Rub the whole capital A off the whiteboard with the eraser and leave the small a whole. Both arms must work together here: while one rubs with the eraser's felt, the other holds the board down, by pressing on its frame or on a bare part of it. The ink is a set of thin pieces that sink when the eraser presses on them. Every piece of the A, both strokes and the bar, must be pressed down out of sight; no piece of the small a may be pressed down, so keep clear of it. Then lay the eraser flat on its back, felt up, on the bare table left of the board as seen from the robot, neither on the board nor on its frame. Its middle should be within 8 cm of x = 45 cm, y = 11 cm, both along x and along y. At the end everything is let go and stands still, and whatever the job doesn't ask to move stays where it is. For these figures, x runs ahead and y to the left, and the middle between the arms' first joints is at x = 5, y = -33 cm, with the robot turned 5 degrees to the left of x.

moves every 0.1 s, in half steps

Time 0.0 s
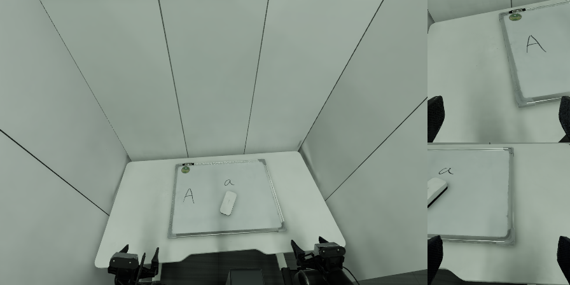C548 R581682294488555582599505511101 L433679287499554584599511494100

R504494504496504504487 L504502506496502500460
R510488509492510506487 L505504510492502498460
R519472527479522513494 L513510525484504493460
R528458544469534518500 L518514537476506491460
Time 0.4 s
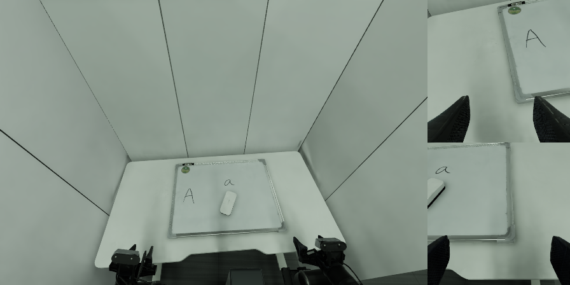C548 R583680296491561578599510504088 L433681289500559580599510493046

R525454567463540520500 L526518547473508489460
R520456583463542518500 L527518553473508487463
R505466600463538514500 L529520556473506485479
R490472612467536510500 L527522555475504485500
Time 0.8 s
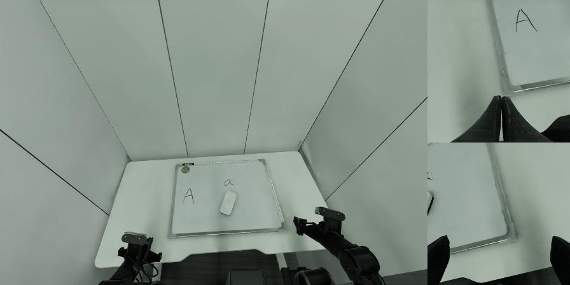C548 R584673310498577563596519481088 L436686296506573568599502489000

R466488620472534505500 L527526555475502483500
R451502624474532501500 L527530555475502483500
R424520622478526497500 L527536555475502483500
R406532617480520495500 L525540555475500483500
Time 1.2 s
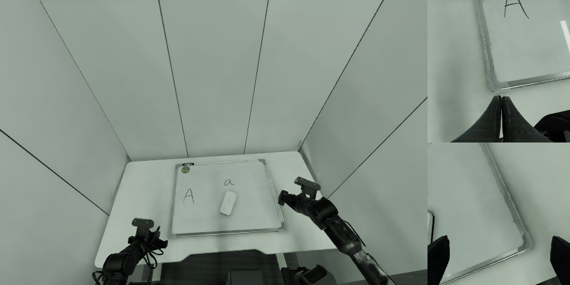C548 R574675330506587549592514464088 L440693303514583554599491488000

R389546600486516491500 L523546553475498483500
R379556588491512489500 L521550551477496485500
R370562569497508488500 L519556549477496485500
R367568555501506488500 L520562547477494485500
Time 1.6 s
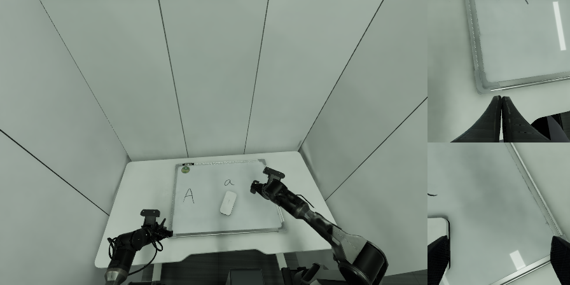C548 R552686344514590542591505459088 L443703310520590540598481492000

R364574537505502488500 L520568545479494487500
R362578527507500490500 L518572543481492487500
R363584511508498492500 L516580537483492489500
R366588501510496493500 L515588529482492491500
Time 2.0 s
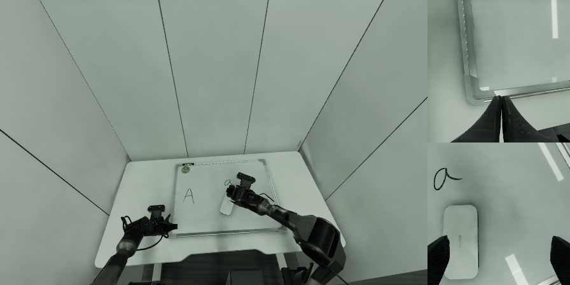C548 R529701346519588543592499460088 L446715316525593528597474499000

R382588492510494493500 L511588519486492495500
R397584487510494495500 L508584508488494499500
R432564494508496498500 L506564504492496502500
R460544502506498500500 L504546500
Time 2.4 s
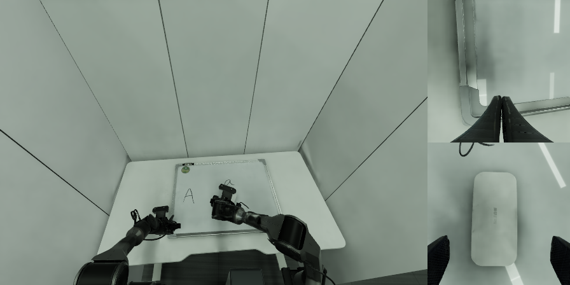C548 R513716343520586546593498464088 L447727318525594523596474503000

R482518507 L502526498
R493504510 L502514496
R497496510 L502508496
R500494508 L502508496
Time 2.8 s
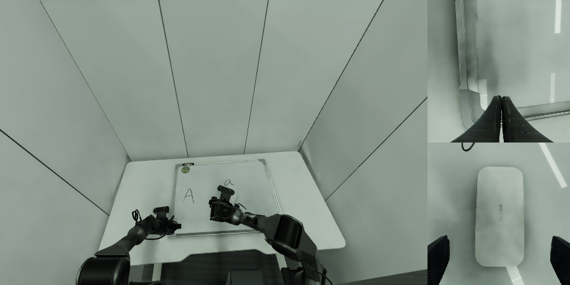C548 R512718343520586547593498463088 L447729318524594524597474503000

R500494508 L502508496
R500494508 L502508496
R500494508 L502506496
R500496504 L502504496
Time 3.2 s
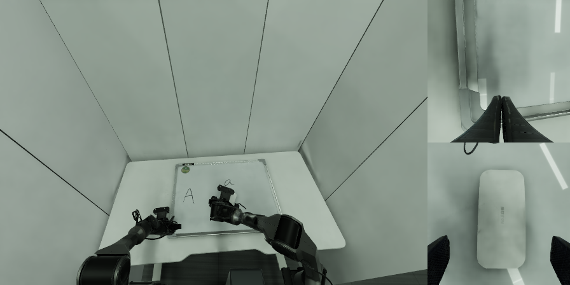C548 R512717344520586548593499464088 L447730318524594523596474504000

hold
hold
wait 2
R504512506 L500506500
R507524512 L500512500
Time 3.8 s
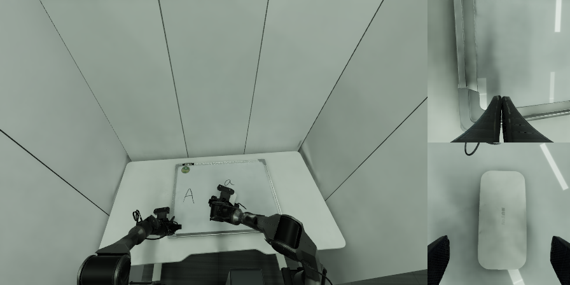C548 R511718345520585548593499464088 L447730317524594523596474504000

R511544523500502500500 L500516500
R519560527 L500518502
R521566525 L500518502
R521562521498502496500 L500516502
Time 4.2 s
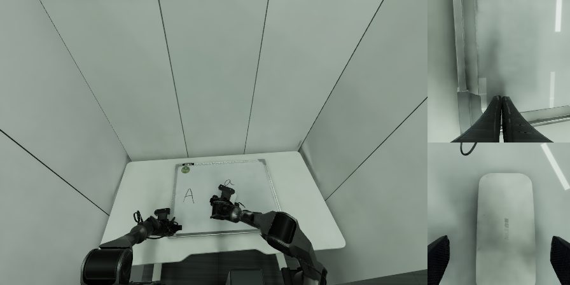C548 R513726349520585548593500463088 L447734318525594523596474504000

R515550515 L500512500
R513542511 L500510500
R512530507 L500508500
R512524503 L500506500
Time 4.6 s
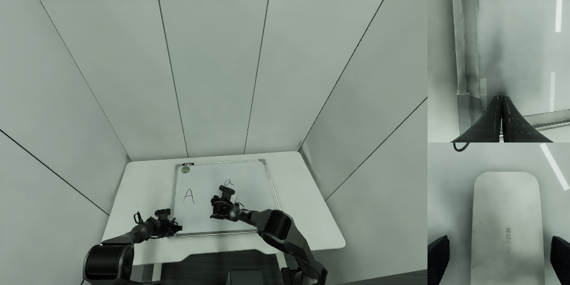C548 R514731351520585549593500462088 L447735318524594523596474504000

R510516499498502500484
R510512497498502500484
R510510497498500498492
R510508497
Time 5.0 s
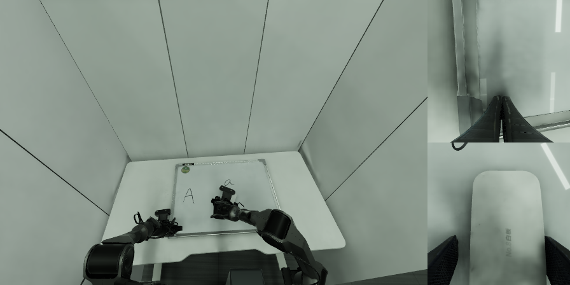C548 R514732352520585549593500462073 L447735318524594523596474504000

R510508497
R508508496
R508506498498500498460
R504504498500500498460
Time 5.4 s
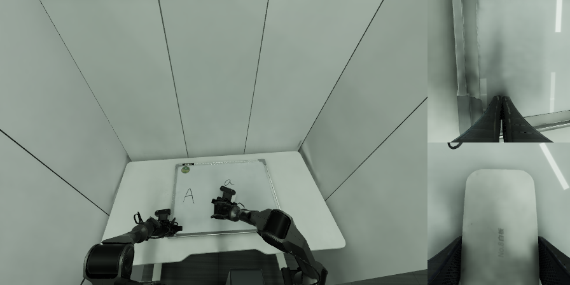C548 R515733351520585548593499462059 L447736318524594523596474504000

R502502498500500500460
R502502498500500500460
R502502498500500500460
R502502498500500500460
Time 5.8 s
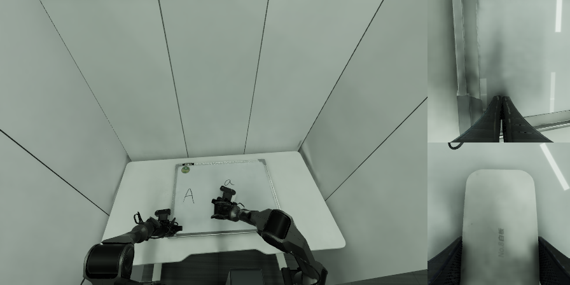C548 R515733351520585548593499462058 L447736318524594523596474504000

hold
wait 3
R498484502498500498490
R494466504496498498490 L500502500
R473446515488480497490 L500506500
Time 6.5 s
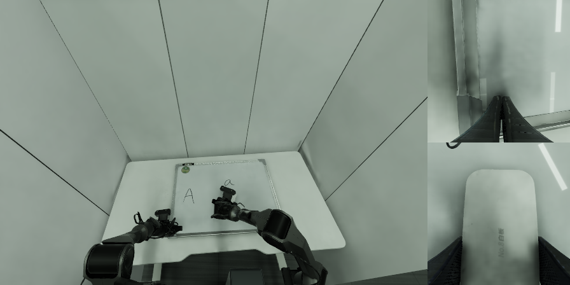C548 R515732351521586547593497464058 L447736318525594523596474504000

R449430527482464499490 L500506500
R430432538480448503490 L500508500
R424446538480442503490 L498510498
R424466536482438505490 L498510498
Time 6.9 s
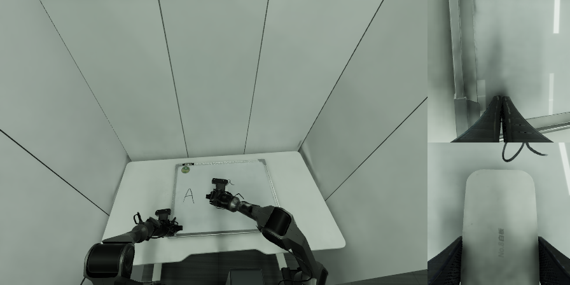C548 R505724357509591541599495490058 L447736318526594524596473503000

R424476534484434505490 L496510496
R424478536492432508490 L496512496
R422476540497432512490 L496512494
R422476542503434512490 L496512494
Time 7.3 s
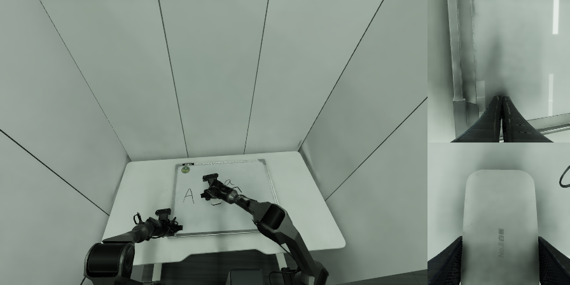C548 R495725362495594534597496526058 L448736319526593524596473503000

R419474546507434516490 L494512494
R421474548513438517490 L494512494
R425474548515440519490 L494512494
R429480546519448517490 L494512494
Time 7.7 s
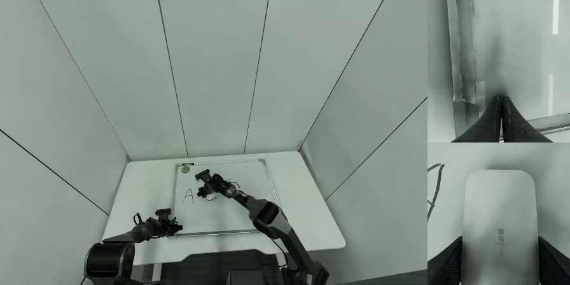C548 R485726368478593531583500556058 L448736319526593524596473503000

R436484545519454517490 L494512494
R440500541519462515490 L494512494
R446510537517470515490 L494512494
R458516530515480513490 L494512494
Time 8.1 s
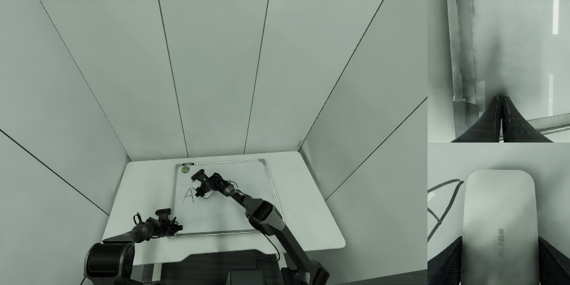C548 R479731373468590531570500572058 L448736319526593524596473503000

R467514522511488513490 L494512494
R475506515507494510490 L494512494
R484506509504496506490 L494512494
R488502505 L494512494
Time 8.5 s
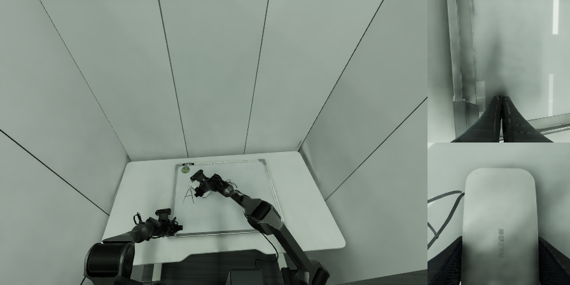C548 R476733375464587533567499574058 L448736319526593524596473503000

R492500504 L494512494
R492500502 L494512494
R492500502 L494512494
R492500502 L494512494
R494500502 L494512494
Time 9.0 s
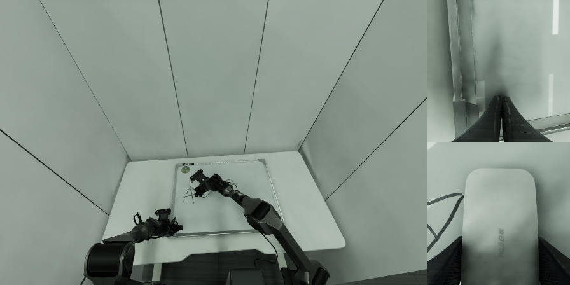C548 R475733375463587534567499574058 L448736319526593524596473503000

R496500500 L494512494
L494512494
L494512494
R491502489 L494510494
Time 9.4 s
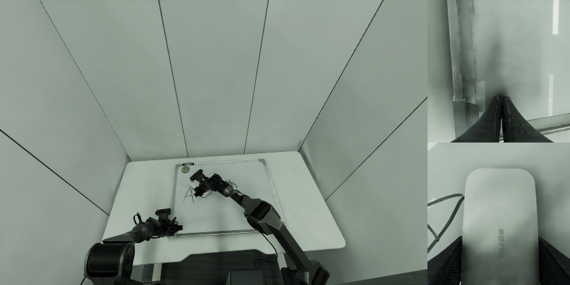C548 R475733375463587533567500575058 L448736319526593524596473503000

R487504479 L494510494
R474504457 L494510494
R460504432 L494510494
R445504405 L494510494
R440504391 L496510494
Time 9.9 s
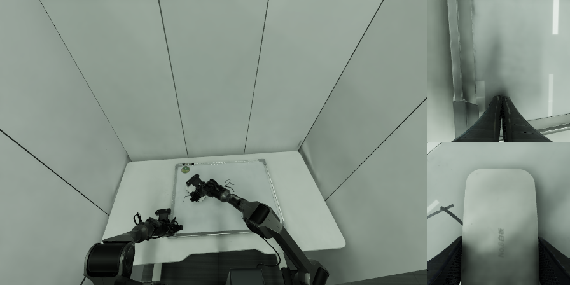C548 R469733366462586534567500574058 L448736319526593524596473503000

R445504395 L494510494
R451504403 L494510494
R466504426 L496510494
R477504445 L494510494
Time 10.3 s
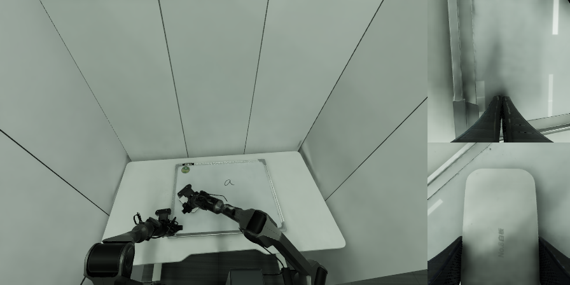C548 R461733353462586534567501574058 L448736319526593524596473503000

R499504482 L494510494
R515504513 L494510494
R539504552 L496510494
R558504585 L494510494
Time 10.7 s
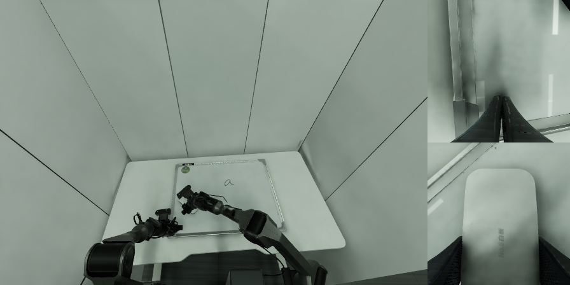C548 R462733354462586533566501575058 L448736319526593524596473503000

R572504614 L494510494
R576504620 L494510494
R561504591 L494510494
R547504565 L494510494
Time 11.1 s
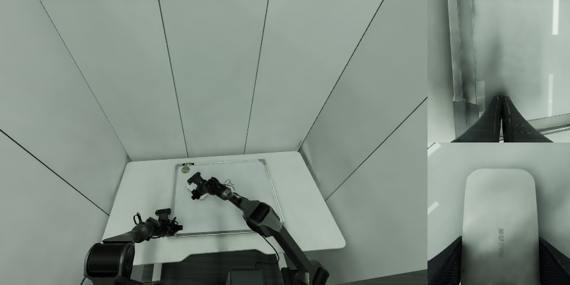C548 R473733373462586534567501574058 L448736319526593524596473503000

R526504531 L496510494
R514504509 L496510494
R506504498 L494510494
R506504498 L494510494
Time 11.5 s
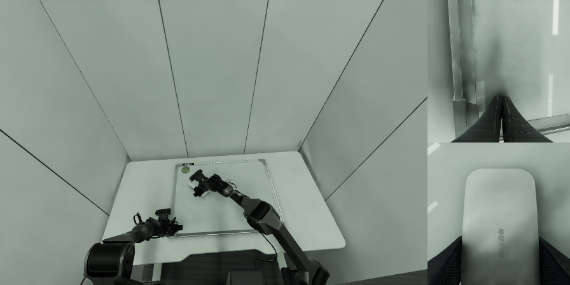C548 R474733375462586534567500574058 L448736319526593524596472504000

R506504496 L494510494
R506504496 L494510494
R506504498 L496510494
R506504498 L494510494
R504502498 L494510494
R504502498 L494510494
R504502498 L494510494
R504502498 L496510494
L496510494
L494510494
L494510494
L494510494
R504492498494504504490 L496510494
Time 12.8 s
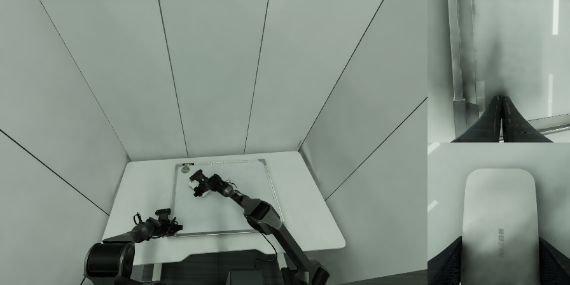C548 R475733375462586534567500575058 L448736319526593524596472504000

R506480496490508507490 L496510494
R508468494477518515490 L494502494496496500500
R506456494465526522490 L494494494494492496500
R502444496458534530490 L496474500491482485500
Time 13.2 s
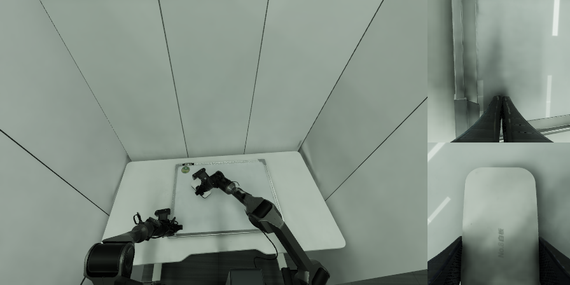C548 R478732373461589523572514568058 L447735318526594524596471508000

R498434500454538536490 L498454508487476475500
R494428504456538538490 L507432526488470469540
R490422507458538540490 L512422539488466465540
R488420507460540540490 L517420549488466465540
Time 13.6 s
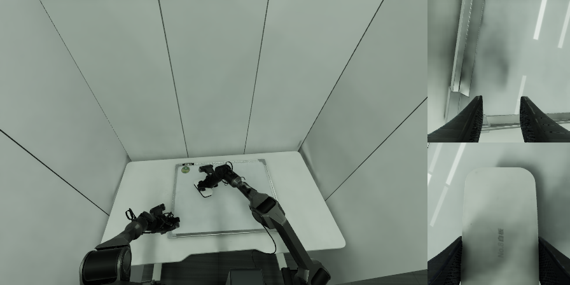C548 R481727371452588506580541543058 L448727322537590522587458527038

R485420509460540540490 L519422555488464463540
R485418509460540540490 L525422563488464465540
R487414511460540540490 L529424568488464463528
R487412511462540538490 L532430574486464463511
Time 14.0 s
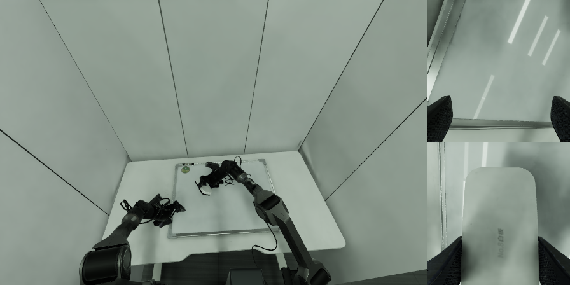C548 R481721371439579495578561511058 L452716332549583525570445546087

R489414509460540538490 L534434578486462461500
R490420507460540538490 L538438582486462461500
R492422508458540538490 L542438582486462461500
R491424512458542536490 L544442582486464461500
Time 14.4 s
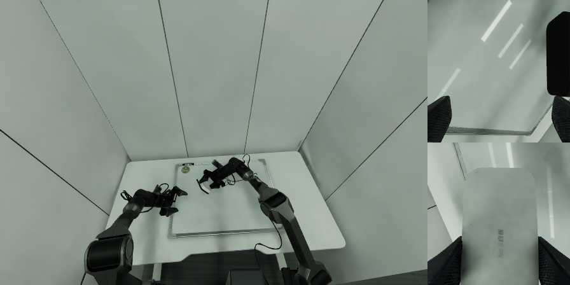C548 R482714369426566488567571478057 L457707345559575531546438563088

R491424516460542536490 L546444582486466461500
R493426518460544536490 L546450581486466461500
R493428520460544536490 L546452579486464461500
R495430520458544536490 L544458572486464461500
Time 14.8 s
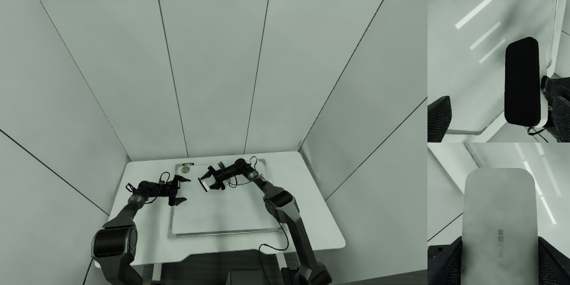C548 R483709368415551489548569446057 L464701358566565538518437576088

R495430522458544534490 L540462572488464463500
R495434522462540532490 L533470564490466467500
R495438520466538528490 L527474557492468470500
R495446520477530523490 L520480541493476478500
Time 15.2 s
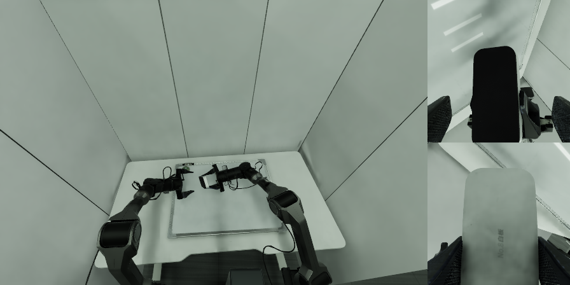C548 R483704368407537496526558423057 L469699367569556546493442581088

R497452522485524517490 L514482531497482484500
R497458522495516512490 L509484518501490490500
R497462520502512506490 L505484512502496496500
R495466518504510504490 L504488508
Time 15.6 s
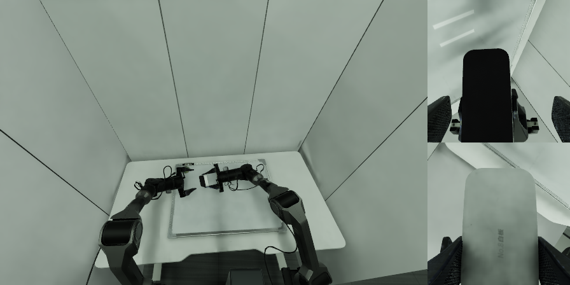C548 R483703369406533499520554418057 L470698369569553549485444582088

R495466518506508504490 L504490506
R495466518506508504490 L502488508
R495466518506508504490 L502488508
R495470514504506502490 L502490506
